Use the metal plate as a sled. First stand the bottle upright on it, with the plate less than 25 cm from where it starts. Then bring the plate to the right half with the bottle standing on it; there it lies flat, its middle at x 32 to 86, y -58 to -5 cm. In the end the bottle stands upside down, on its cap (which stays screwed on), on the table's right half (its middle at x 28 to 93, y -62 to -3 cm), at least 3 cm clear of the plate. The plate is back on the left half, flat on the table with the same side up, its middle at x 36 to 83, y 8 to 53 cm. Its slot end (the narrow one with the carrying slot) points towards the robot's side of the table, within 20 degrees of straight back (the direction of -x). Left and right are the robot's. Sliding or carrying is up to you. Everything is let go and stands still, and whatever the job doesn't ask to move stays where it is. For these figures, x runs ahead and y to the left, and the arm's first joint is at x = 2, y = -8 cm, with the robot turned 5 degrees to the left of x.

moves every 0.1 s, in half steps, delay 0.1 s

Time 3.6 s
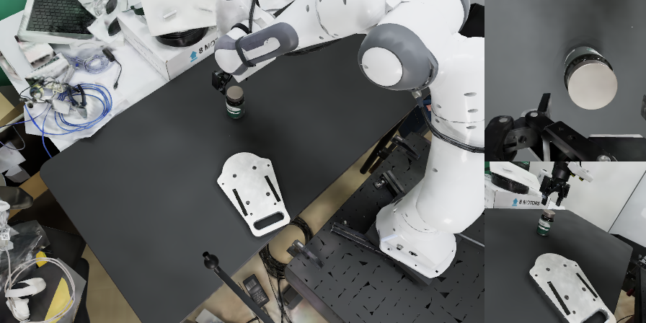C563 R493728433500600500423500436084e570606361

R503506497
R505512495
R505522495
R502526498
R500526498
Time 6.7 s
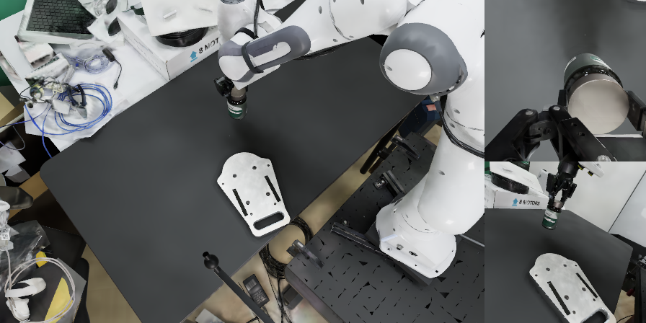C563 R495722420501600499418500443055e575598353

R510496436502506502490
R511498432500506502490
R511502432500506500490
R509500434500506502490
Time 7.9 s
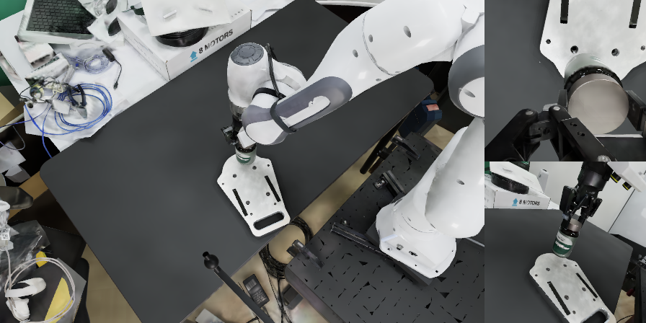C563 R502723377501600499411501454055e587587335

R504500462
R503506469
R503510470500502502490
R505514460500504502490
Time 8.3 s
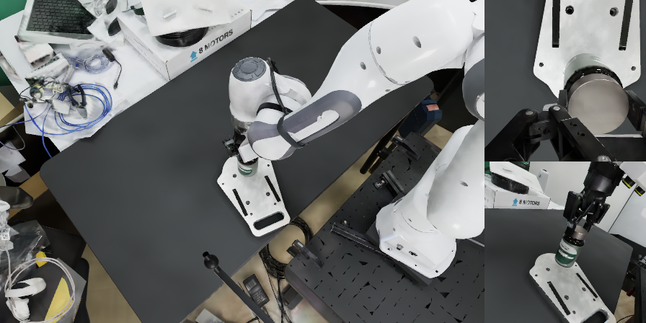C563 R504725368502600499410501456055e588586332

R500504475
R498506492
R500514498
R499520494
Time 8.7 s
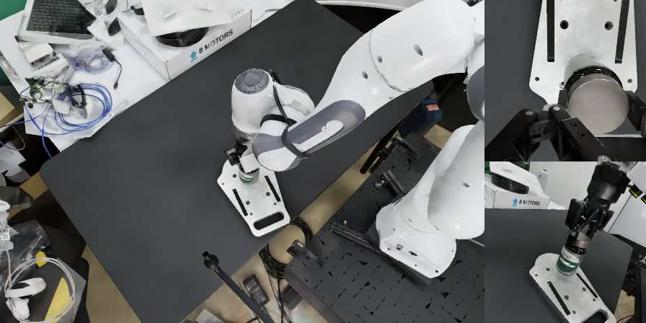C563 R505727364501600499409501458055e588586332

R497516495
R495510495
R497510495
R497514495
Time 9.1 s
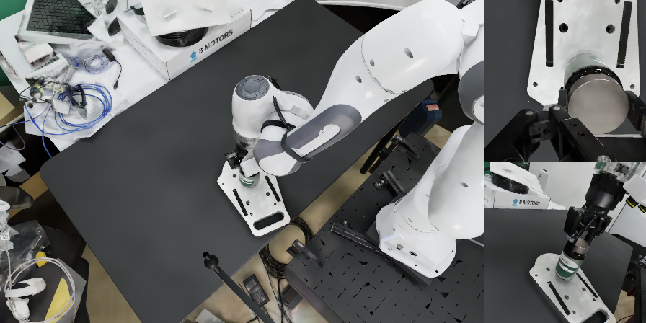C563 R505730363501600499409501458055e586587332

R497512497
R498504498
hold
hold
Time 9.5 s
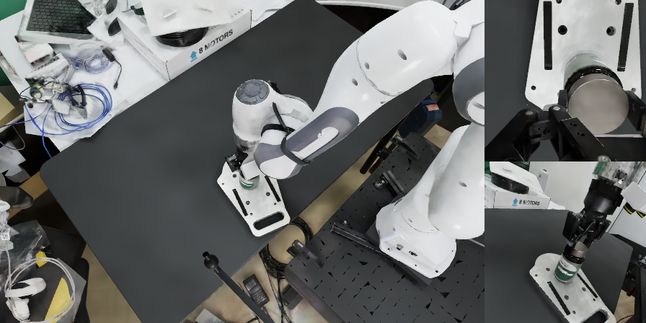C563 R505732362501600499409500458055e585587333

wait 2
R498498498500502500521
R498498500500502500521
R498498500500500500521
R500498500500500500513
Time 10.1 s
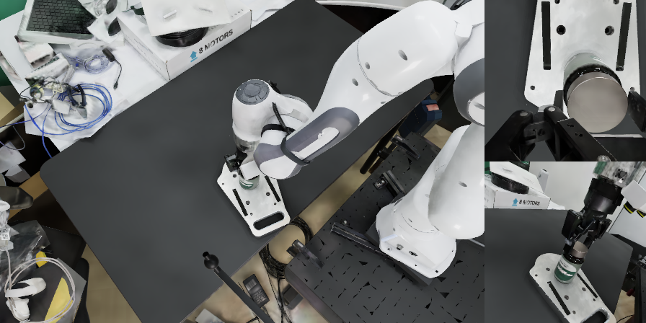C563 R504732362500600499409500458067e586587333

R502482498
R502462498
R513452476
R523458456
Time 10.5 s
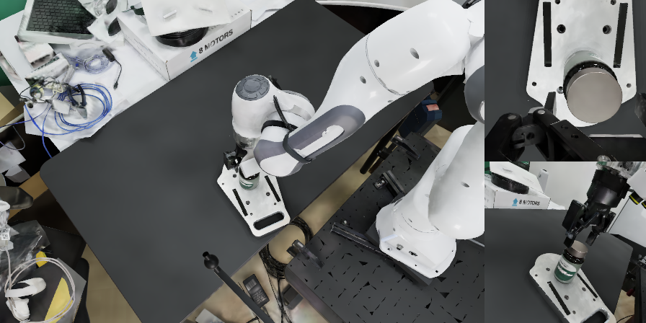C563 R505725361501600500409501458075e590586330

R527484440
R526498443
R526514445
R524516445
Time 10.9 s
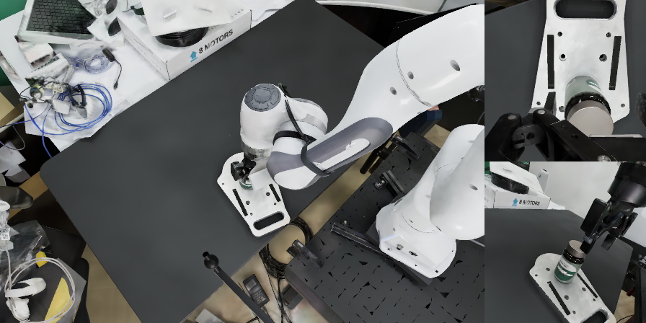C563 R511724349501600500409501458075e597583325

R525524447
R521530450
R519540459
R516548461
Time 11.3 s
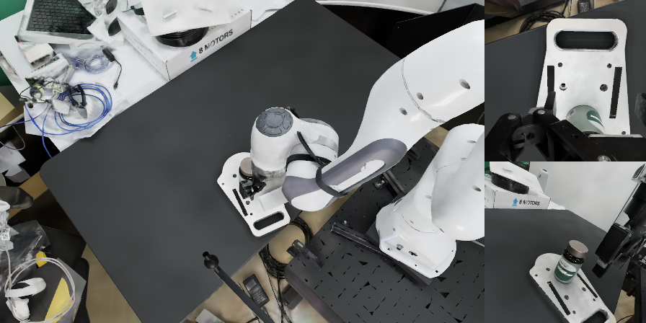C563 R516730338501600500409501458075e597583323

R511556469
R508558473
R504554483
R502546489
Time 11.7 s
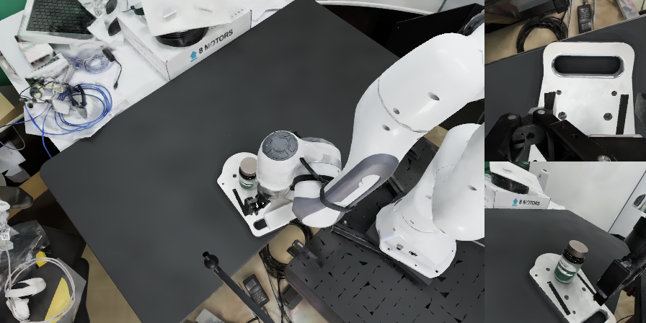C563 R518740333501600499409501458075e590585325

R500538492
R499522496
R499516496
R499516496500502500500
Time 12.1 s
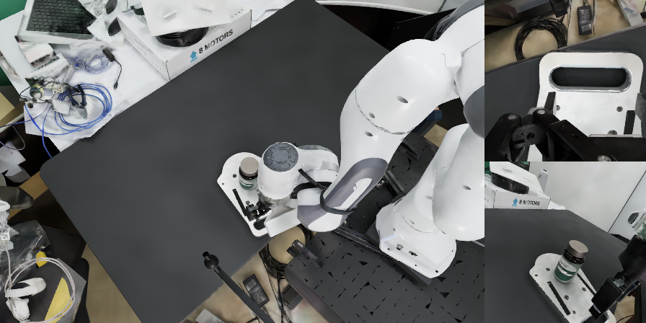C563 R519746332501600499409500458075e582588328

R501522494
R499520496
R498516498
R500514498
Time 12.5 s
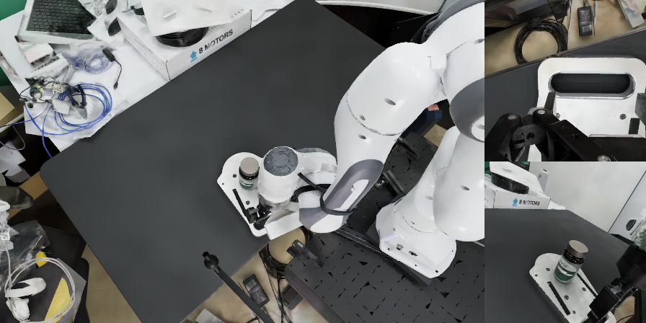C563 R519750331501600499409501459075e580589329

R499516496
R500514498
R498508498
hold
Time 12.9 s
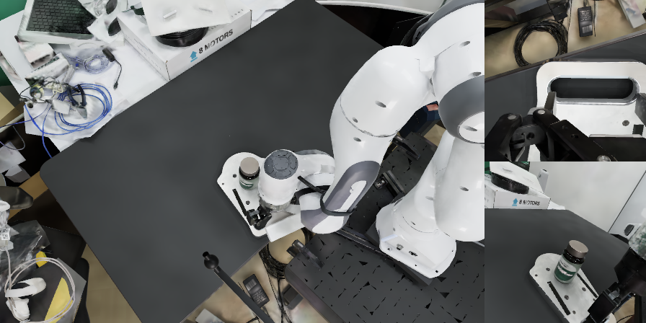C563 R520752330501600499409501459075e577590329

hold
hold
hold
R500508500500502500476
R500514498500500502476
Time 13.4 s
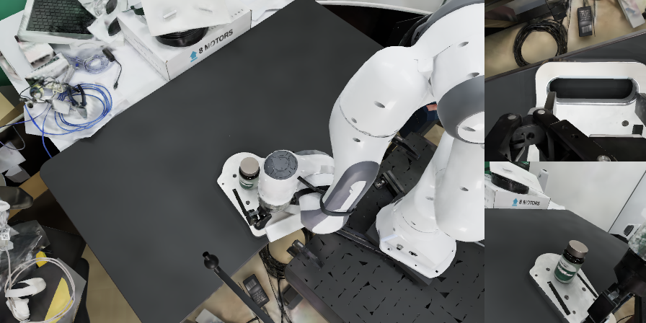C563 R520752330501600499409501459074e577591329

R500520498500500502480
R500522498500500500491
R500520500
R498516500
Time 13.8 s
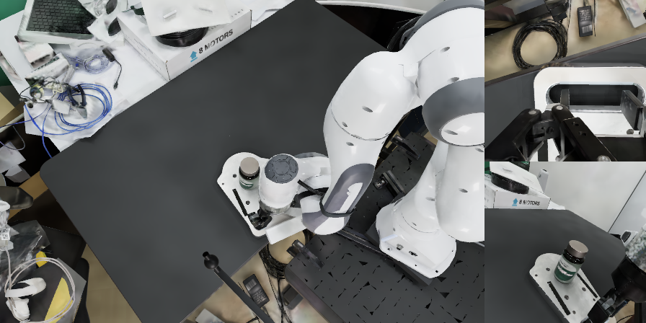C563 R520756330501600499409500459051e573593330

R500514500
R498514500
R498514500
R498516500
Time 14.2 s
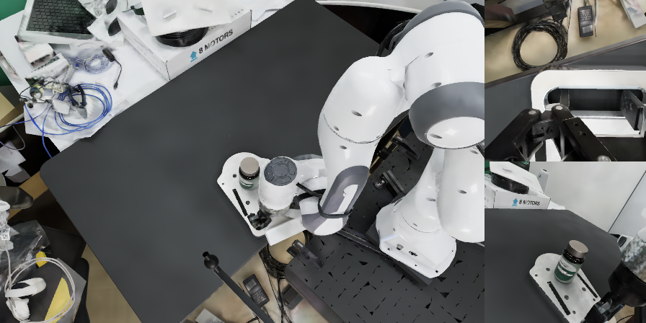C563 R520759330501600499409500459052e570595330

R500508500
hold
hold
hold
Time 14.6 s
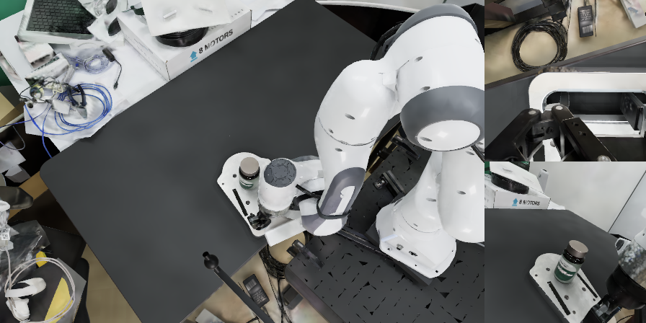C563 R520761330501600499409500459052e568596330

R504498507500500502505
R507498513500500500505
R516500523
R520500532
R525498546
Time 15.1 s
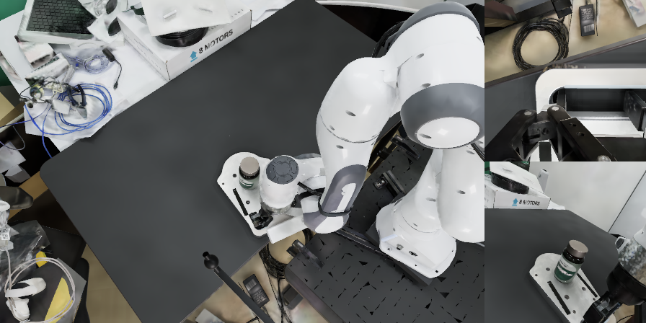C563 R522761333501600499409500459057e569595332

R529498553
R529498553
R529500553
R535500554
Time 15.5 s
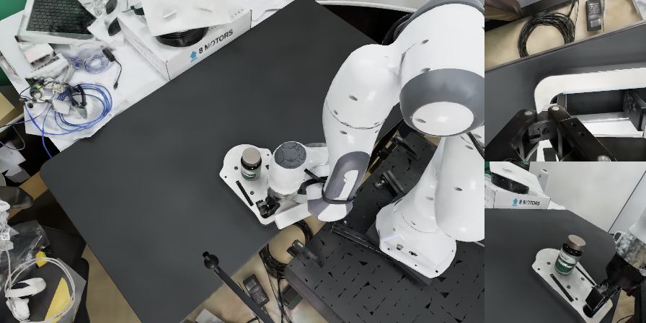C563 R527760343500600499409500458056e571595336

R535500555
R535500554
R532498552
R534500552
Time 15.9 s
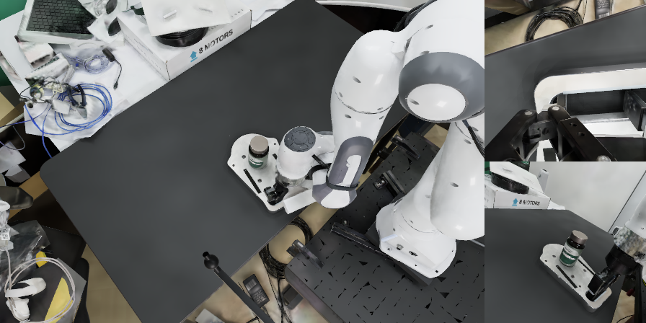C563 R533761352500600499409500459056e573594340

R535500554
R533500554
R533500554
R532500552
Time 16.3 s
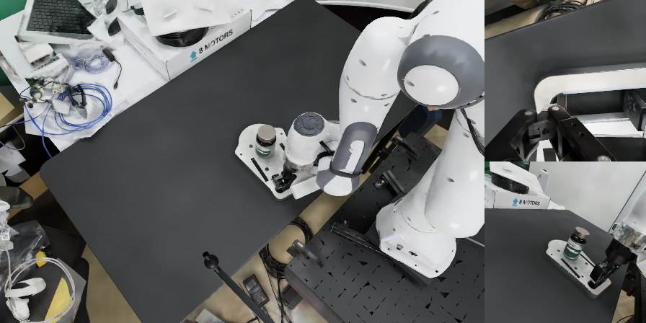C563 R539761362500600500409500459056e577594346

R534500552
R532500552
R532500552
R531500552
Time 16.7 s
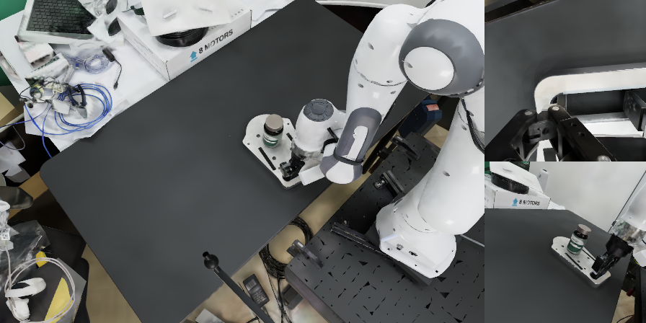C563 R545760372500600500409500459056e581594351

R532500552
R531502552
R531502552
R528502549
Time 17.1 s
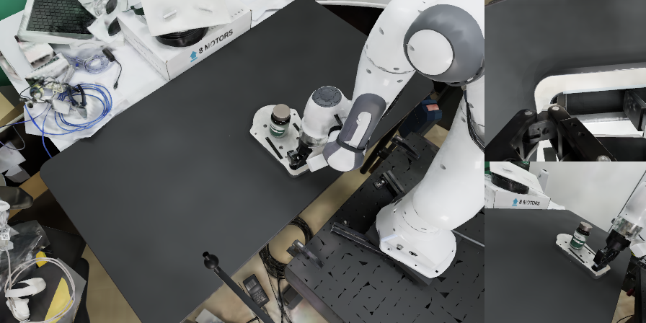C563 R551760382500600500409500459056e585595355

R524502542
R520502532
R512502518
R510502516
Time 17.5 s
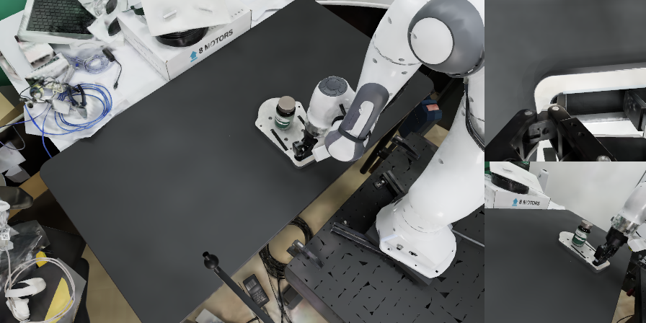C563 R556760390500600500409500459056e589595359

R510502518
R513502522
R513502522
R510502518e516504515
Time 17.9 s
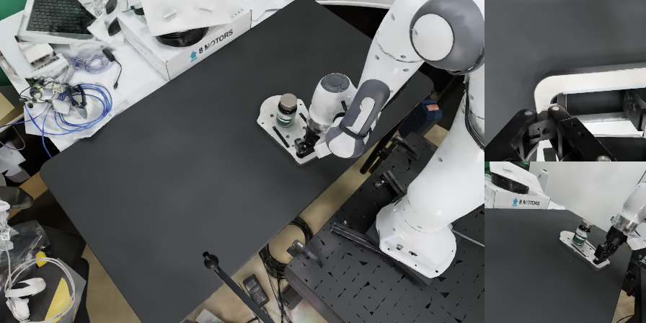C563 R558760393500600500409500459056e591595361

R510500516e516504515
R511502520
R507502515
R501502506
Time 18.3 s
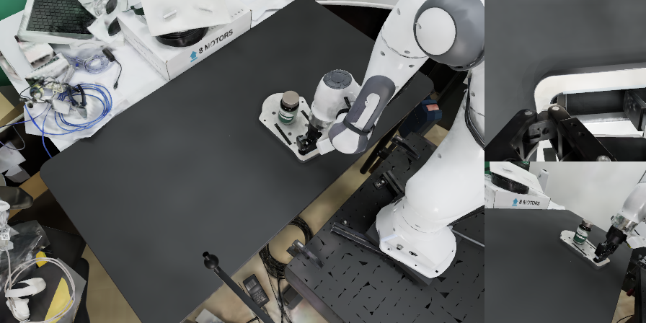C563 R559760395501600500409500459056e592596362

hold
hold
hold
R501484504
R501468504498504500500
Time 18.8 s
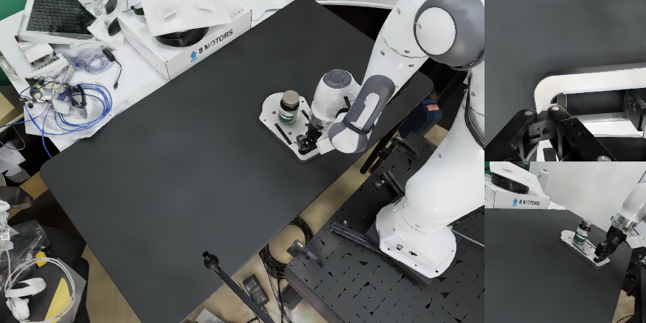C563 R559760395501600499409500459056e593595361

R498434509491514496500
R496414511482520492500
R494416510475522491500
R489434505474524494500
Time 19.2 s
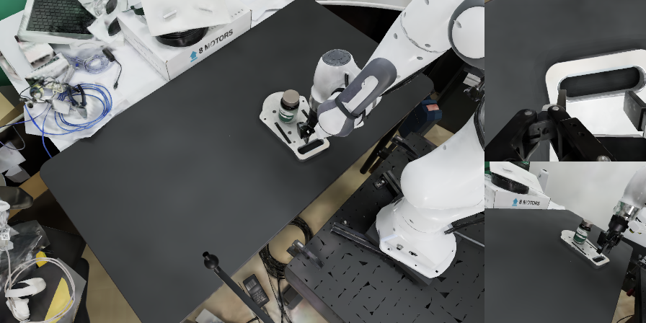C563 R559747397504599491405501470057e600589354

R493450506474522496500
R494450510472522496500
R492450512472524496500
R491452512475524498500
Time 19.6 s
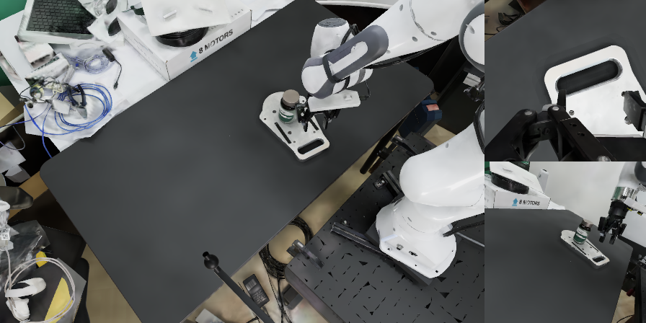C563 R557736399504596471401500488057e602588350

R489460517475524500500
R490464519473524500500
R486468522473524500500
R483472526474524502500
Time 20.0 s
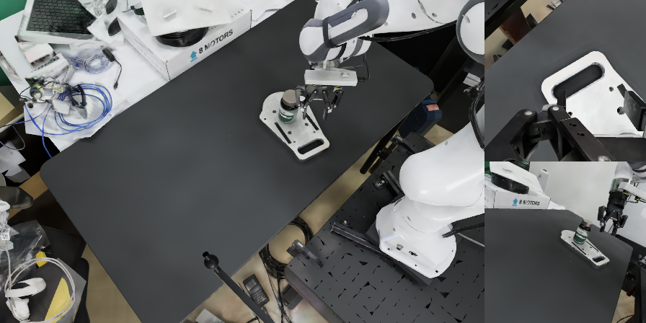C563 R555727404496587451400500509057e604590357

R482476529474524504500
R482480531475524506500
R481486535475524506500
R479488536475522506500
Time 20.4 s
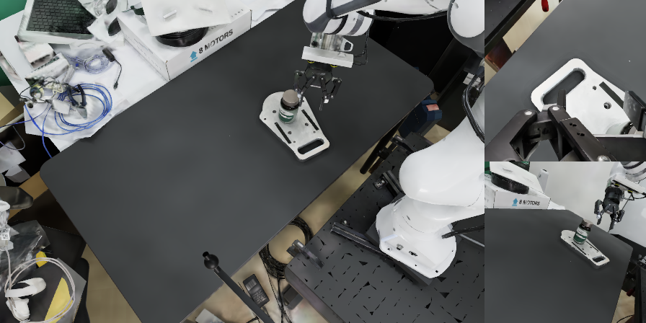C563 R552723409484578440403500526057e607596366

R476492540475522508500
R477494544476524510500
R479496542478522509500
R481498535481518508500
